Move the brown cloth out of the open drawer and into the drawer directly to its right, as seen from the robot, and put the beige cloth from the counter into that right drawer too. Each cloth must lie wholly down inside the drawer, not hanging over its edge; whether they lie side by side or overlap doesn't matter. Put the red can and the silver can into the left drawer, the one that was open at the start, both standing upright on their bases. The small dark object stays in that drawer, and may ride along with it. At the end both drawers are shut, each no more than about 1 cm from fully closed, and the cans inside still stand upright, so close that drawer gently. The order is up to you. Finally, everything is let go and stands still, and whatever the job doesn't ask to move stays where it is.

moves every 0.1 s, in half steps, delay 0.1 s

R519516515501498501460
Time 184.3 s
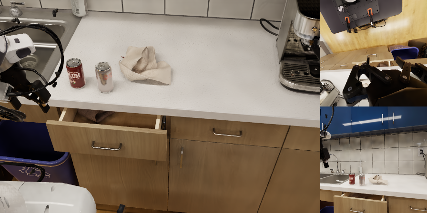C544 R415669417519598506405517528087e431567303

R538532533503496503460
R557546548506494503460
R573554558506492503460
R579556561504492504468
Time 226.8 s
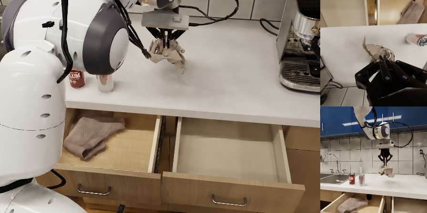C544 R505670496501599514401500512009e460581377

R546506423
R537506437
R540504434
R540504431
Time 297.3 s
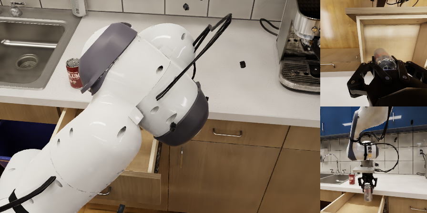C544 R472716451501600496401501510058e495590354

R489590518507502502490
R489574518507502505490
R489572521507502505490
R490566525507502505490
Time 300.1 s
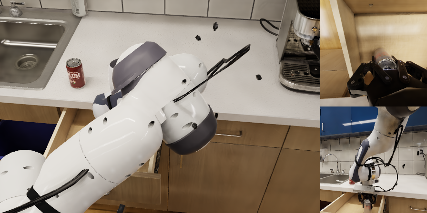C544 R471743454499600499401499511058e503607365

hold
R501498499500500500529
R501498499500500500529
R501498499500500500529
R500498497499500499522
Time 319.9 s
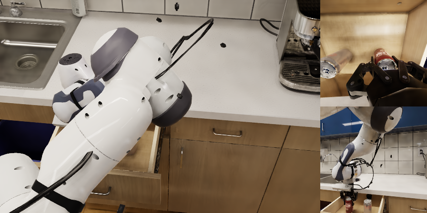C544 R434743458500600500401500511068e492609381

R501498501500500500505
R500498503
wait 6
R500468503
R500434503
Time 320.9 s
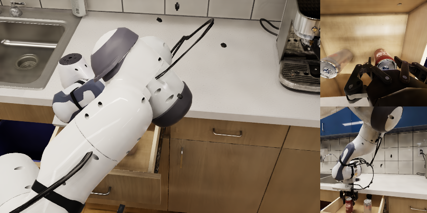C544 R434742458500600500401500511077e492608381

R502390493
R507360478496498501500
R517366439492498500500
R526382404489496499500
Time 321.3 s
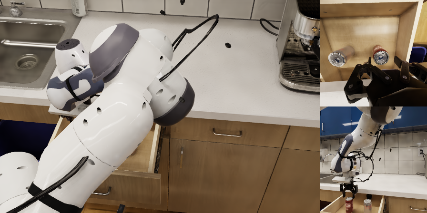C544 R433727458499600500401499512077e493602375

R529430383489496499500
R529468377489498499500
R525494381490498501500e509462417
R513502410491498502500e509478441
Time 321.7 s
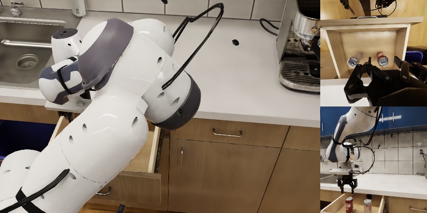C544 R438716442501600495401502511077e493591359

R509502417493498504500
R508502420494498505500
R512502411494498505500
R511500428496498504500
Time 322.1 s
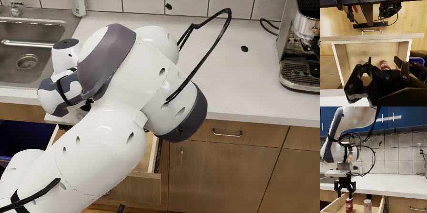C544 R440717430501600491401502511077e495588352

R512500427496498504500
R511500426496498504500
R511502417496498504500
R509500433497498506500
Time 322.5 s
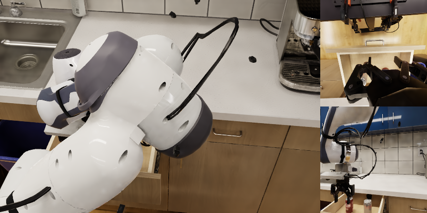C544 R443717417501599487401502511077e496586342

R509500430497498506500
R511500434497498506500
R509500435
R509500444
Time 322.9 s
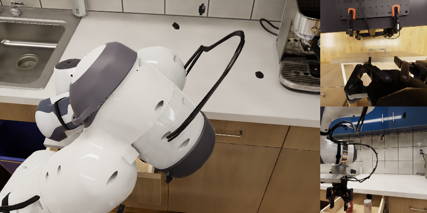C544 R445718405500599484401502512077e496585333

R508500458
R506498468501498504500
R503498476
R501496483
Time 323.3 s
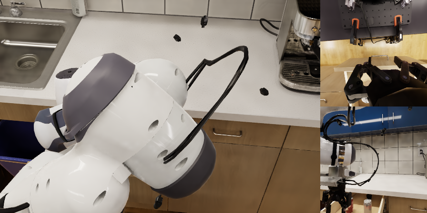C544 R446719397500598482401502512077e495584326

R501496489503496506500
R499494490503496506500
R499494493503498506500
R497494500503498506500
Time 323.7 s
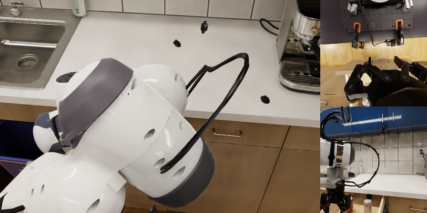C544 R447719394500598481401502511077e494584324

R496494504504498504500e520522477
R495492510505498506500e521522481
R492492512505498506500
R492492512504500507500
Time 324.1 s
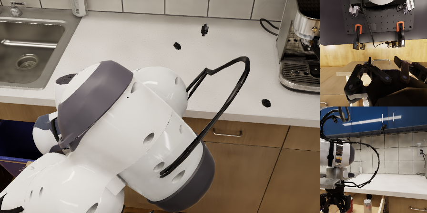C544 R448719393501598481401503511077e495584322

R492492512504500507500
R494492511505500506500
R498494510
R500496506
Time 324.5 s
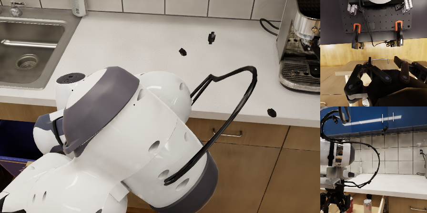C544 R447719394499598483401501511077e496585321

hold
hold
hold
hold
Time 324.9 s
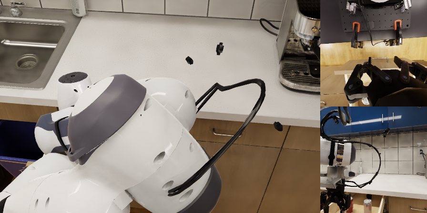C544 R446718395497599484401499511077e497587320

hold
R501532504496498498492
R502562509494498497492
R501562510494498497494
R505576514502502496500
R509582516510504493500
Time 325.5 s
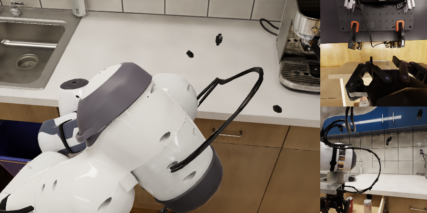C544 R445726394497598481400499507069e499588328

R511596509516506494500
R510574505513506496500
R507576507513508496500
R506580513516508497500
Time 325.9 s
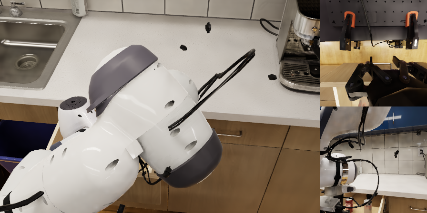C544 R446738393500599487400500507070e500590339

R505566514514508498500
R496570517513508502500
R493574522514508504500
R495564534514508504500
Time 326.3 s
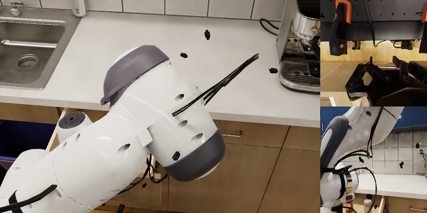C544 R448746393503600494400503507070e503595344

R492550542511508506500
R496532552507508505500
R500522557506506503500
R506516570508506500500
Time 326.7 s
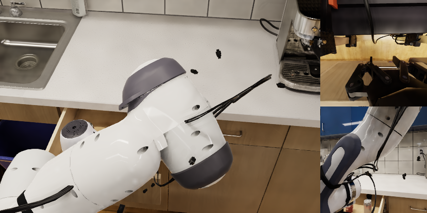C544 R447752399501600500400501508070e508603347

R508514584513506499500
R510512601518504500500e516544526
R511512620523504498500e518550529
R509510629524504500500
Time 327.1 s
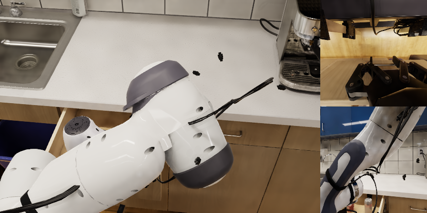C544 R449753407501600505400501508070e510607349

R509510635524504500500
R509510635523504498500
R507508633523504498500
R506508632523504498500
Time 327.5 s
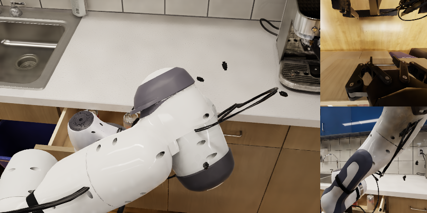C544 R451753422502599515400501508070e511612352

R505508631524504500500e511562536
R503508629524504500500e511566533
R503508629524504500500
R503508629523504501500
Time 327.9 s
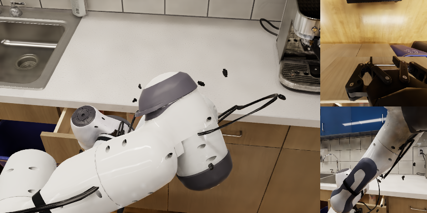C544 R452754435504597524400502508070e512618355

R503508629523504501500
R503508629523504501500
R503506629524504500500
R502506628523504501500
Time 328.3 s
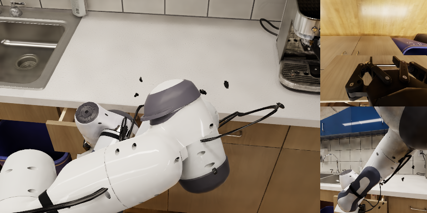C544 R454754450505594533400502508070e513625359

R501504620523504501500e495564537
R499504600518504502500e497556530
R497502589517504504500
R495504575514504504500
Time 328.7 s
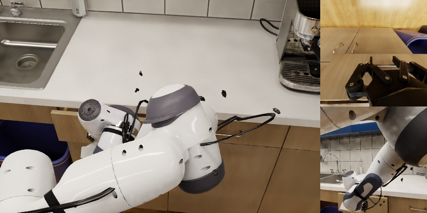C544 R455755463506591541400502508070e513631362

R495502566511504503500
R494502554508504503500
R493500549507502502500
R495498548507502502500
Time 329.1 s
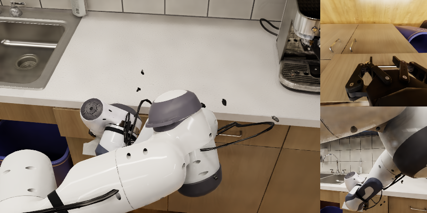C544 R456755468505589545400501509070e513636364

R493496546507502502500
R495496548507502502500
R495496548507500502500
R493496549507500502500
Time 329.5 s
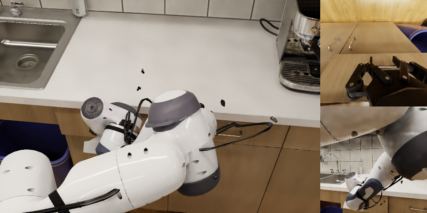C544 R456756471506589546400501510070e513637365

R493496544507500502500
R492496539
R493496534
R491496529
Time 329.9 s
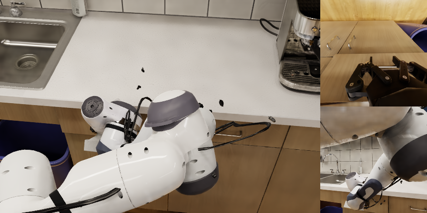C544 R456756474506588546401502510070e512638366

R492496526
R492494526
R492494524
R490494519
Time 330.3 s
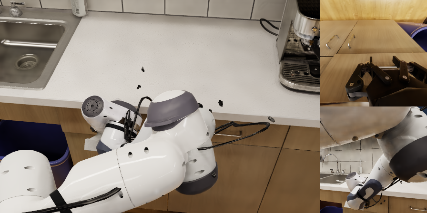C544 R456756475506588547401502510070e512638367

R491494514
R494496505
R496496501
R496496501
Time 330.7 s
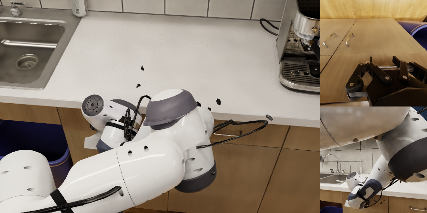C544 R455756477506588548401501510070e512639368

R494488478496500501517
R492480456489500502517
R489456416479500503515
R491434379470500503506
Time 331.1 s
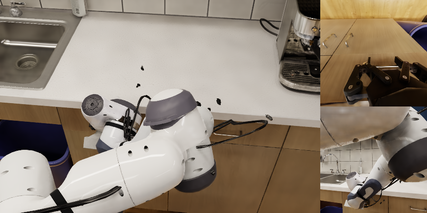C544 R454755476504588547401499510084e512637367

R499404358465498500500
R514426372471498494500
R518418368468496491500e497376428
R518432373467496490500e492390434
